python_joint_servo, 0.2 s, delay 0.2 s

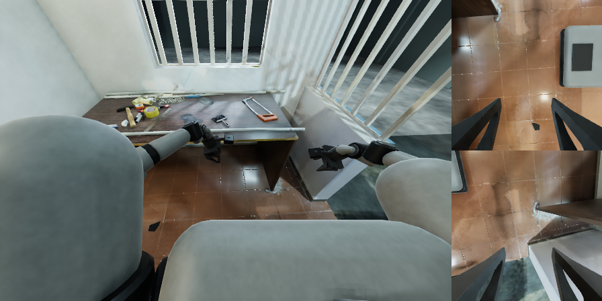R joints -1 76 -7 -108 -8 4 -56, 491 -382 89, 26 19 -95, 96 -7 26, 56. L joints -34 36 -43 -96 -15 31 -69, 535 95 93, 0 -35 -94, -100 2 0, 60. Torso joints 616. Base. Camera 63 58 622, 70 0 -72, 0 -100 0
right.servo_j([-0.013, 1.332, -0.126, -1.884, -0.133, 0.075, -0.983])
right.gripper.move(0.056)
left.servo_j([-0.586, 0.631, -0.754, -1.675, -0.257, 0.538, -1.213])
left.gripper.move(0.060)
torso.move(0.616)
base.move(0.000, 0.000, 0.000)

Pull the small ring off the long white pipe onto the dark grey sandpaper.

right.gripper.move(0.055)
base.move(0.017, -0.008, 0.003)
